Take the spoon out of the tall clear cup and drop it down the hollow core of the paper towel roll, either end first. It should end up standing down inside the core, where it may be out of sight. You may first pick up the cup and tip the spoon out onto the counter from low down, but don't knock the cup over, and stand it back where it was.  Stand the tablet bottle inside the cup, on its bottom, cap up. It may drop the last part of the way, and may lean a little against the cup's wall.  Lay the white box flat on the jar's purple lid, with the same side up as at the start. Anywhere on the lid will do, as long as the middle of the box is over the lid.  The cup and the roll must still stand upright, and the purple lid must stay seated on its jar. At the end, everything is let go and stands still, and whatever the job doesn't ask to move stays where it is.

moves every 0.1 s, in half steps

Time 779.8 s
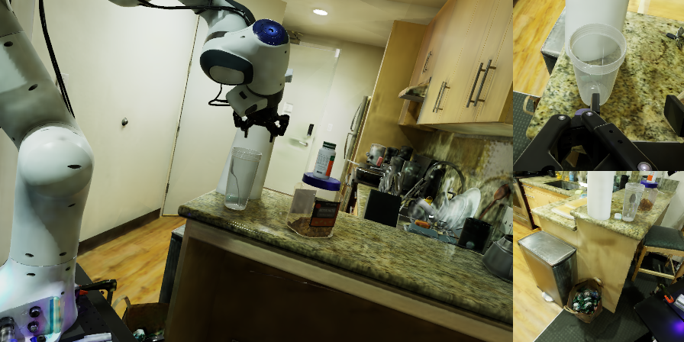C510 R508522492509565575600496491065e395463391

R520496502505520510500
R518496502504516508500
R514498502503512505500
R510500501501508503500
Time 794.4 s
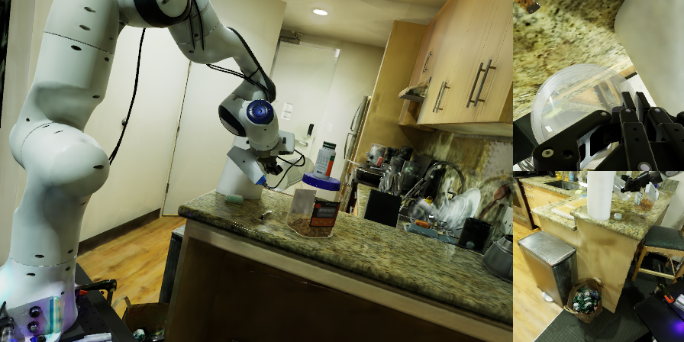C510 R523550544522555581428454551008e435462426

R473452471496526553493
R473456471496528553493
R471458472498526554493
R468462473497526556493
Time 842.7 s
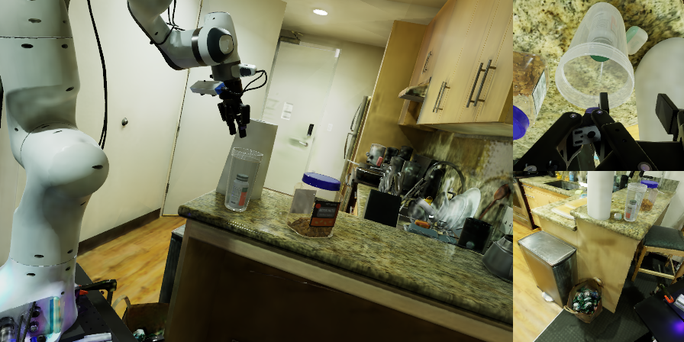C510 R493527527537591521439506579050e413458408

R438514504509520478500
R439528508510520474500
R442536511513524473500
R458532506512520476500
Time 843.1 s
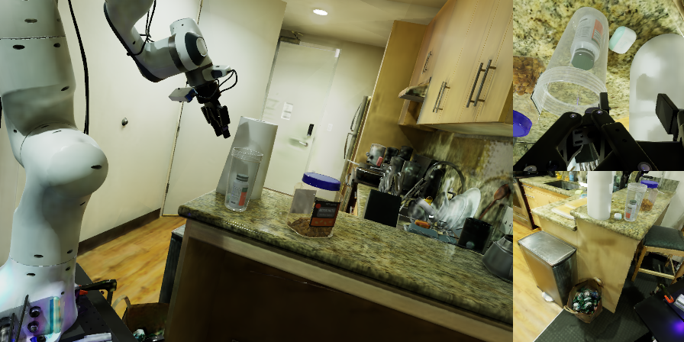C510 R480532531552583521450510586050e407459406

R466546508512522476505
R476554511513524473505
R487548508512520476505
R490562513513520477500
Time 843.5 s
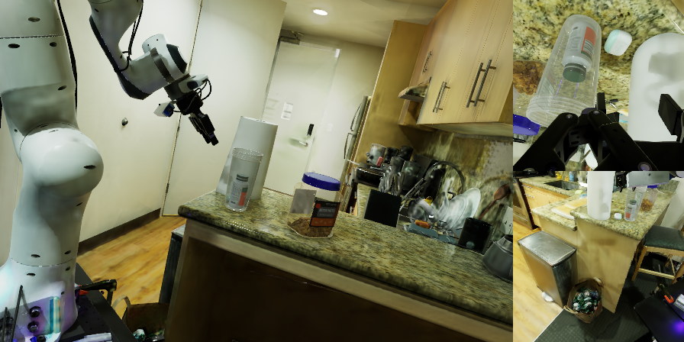C510 R474539533565573520460510591055e404459409

R497570518514522475500
R503564518512520481500
R509574519512522481500
R518576516513524479500
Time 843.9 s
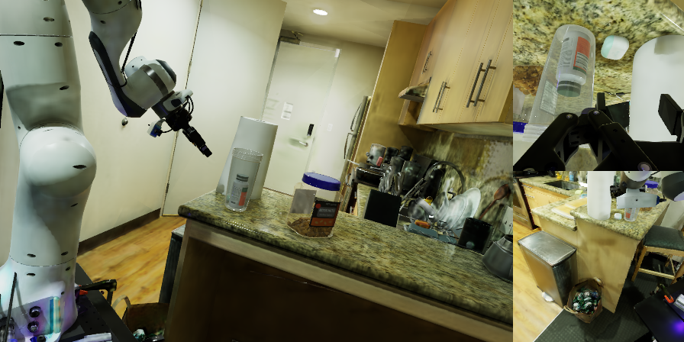C510 R472549534575564520468508594055e405460414

R520568517510524480500
R523574522512524481500
R530578526513526479500
R529572528512524483500
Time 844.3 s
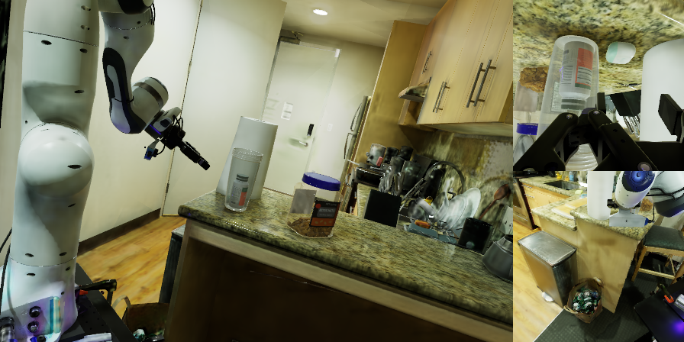C510 R474560535586549516480505598055e418461426

R535582528510522487500
R538582526510520488500
R533564521505518491500
R539554516502514494500
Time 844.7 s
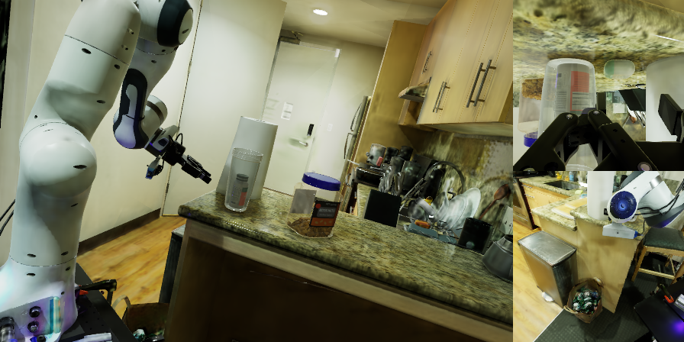C510 R478570538590542512487499599055e434466437

R544540514499512496500
R545528510499510496500
R544522505497508497500
R539518504497506497500
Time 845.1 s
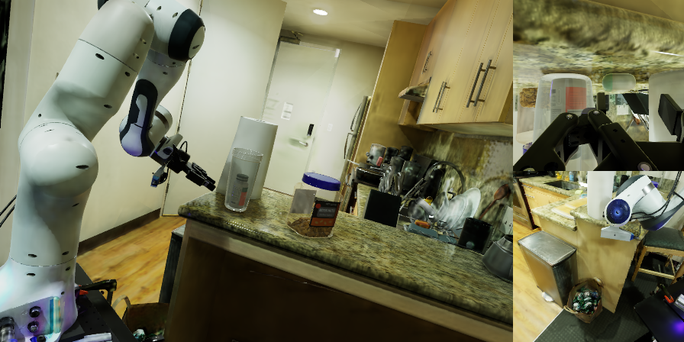C510 R483575539590542511489498599055e440469441

R535512502497506497500
R531510501497506497500
R529510501495506496500
R529510501494506498500
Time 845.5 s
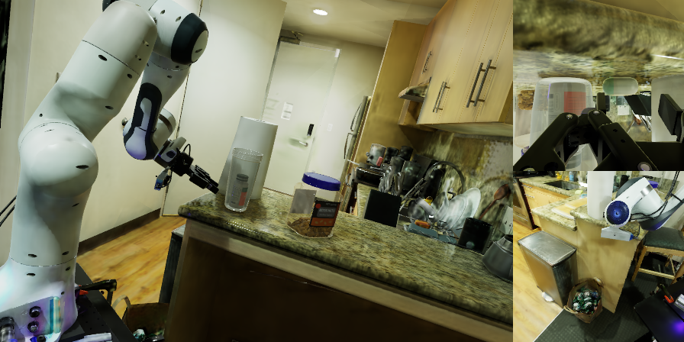C510 R486577539590542511489498599055e441471442

R529512501494506498500
R527510502496504499500
R523506501497504497500
R518504502496504499500
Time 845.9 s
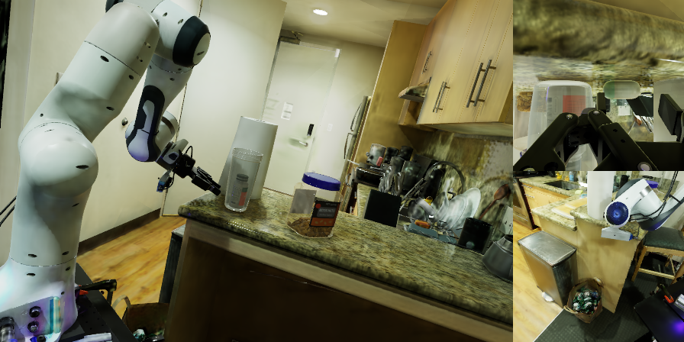C510 R488578539590541511489498599055e443471443

R515504500496504499500
R515502500496504499500
R515502500496504499500
R513502500496504499500
R508502500
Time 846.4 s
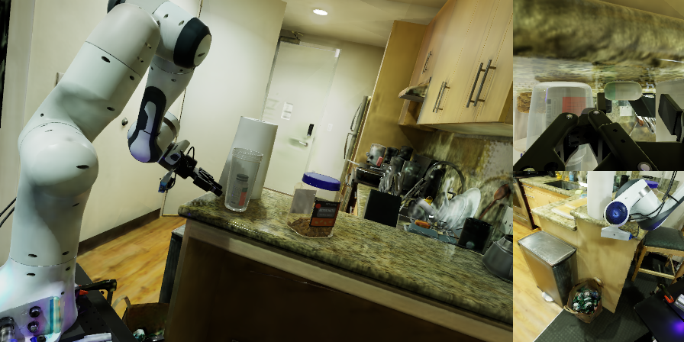C510 R489579539590541510490498600055e443472444

hold
hold
hold
R499496497
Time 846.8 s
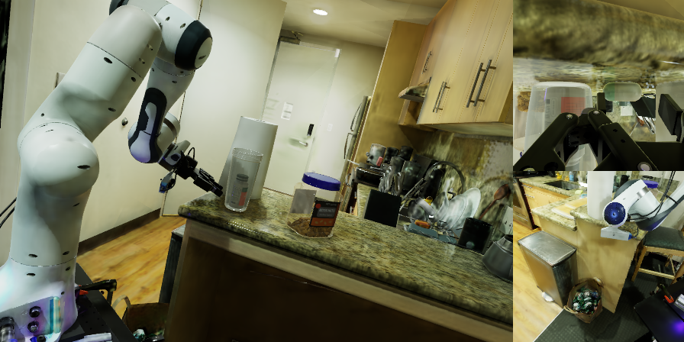C510 R489579540591541509491499600055e444473444

R499496496
R499498496
R499498496
R499498496
R499498496
R499498496
R501500496
R506502495
R513504493
R519508493
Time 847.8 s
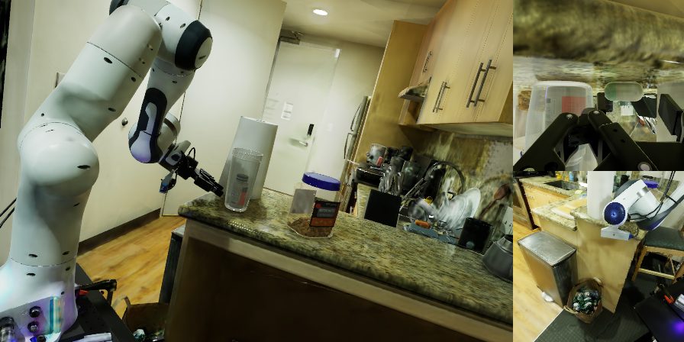C510 R490579539591541508491500600055e444473444

R525510495
R526512498
R527512502
R527512508
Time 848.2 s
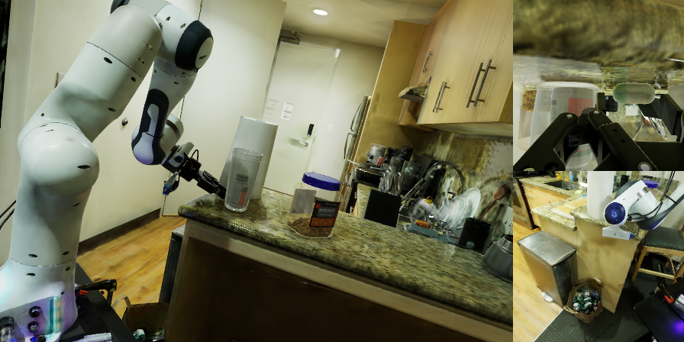C510 R494579537591540506493501600055e444473444

R526512512502494501500
R526512517501492503500
R522512517501492503500
R522514517501492503500
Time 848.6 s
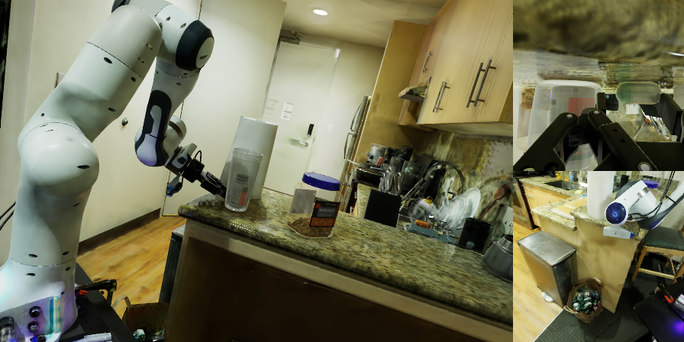C510 R496579537592539506493501600055e445473444

R522514517503494503500
R518514516503494505500
R518516516503494505500
R516514516503494505500
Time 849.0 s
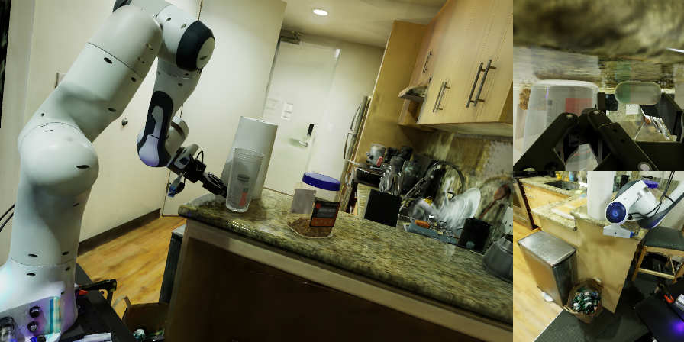C510 R498579538592539506493501600055e445473444

R514514515501494504500
R512514516501494503500
R510514516501494503460
R508514515501494503460
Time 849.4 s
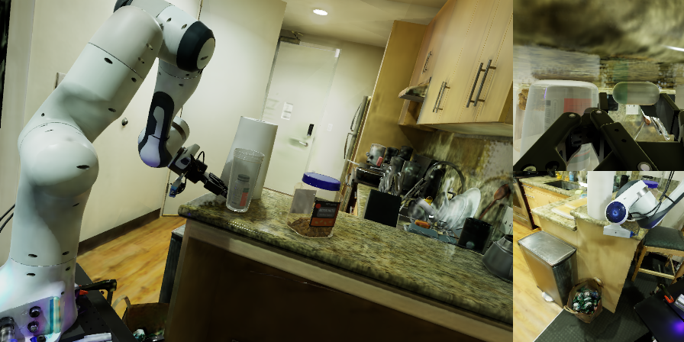C510 R499579538592539506493501600048e446473444

R508514515503494503460
R507514513503494505460
R504514508501496504460
R499514504501498504460
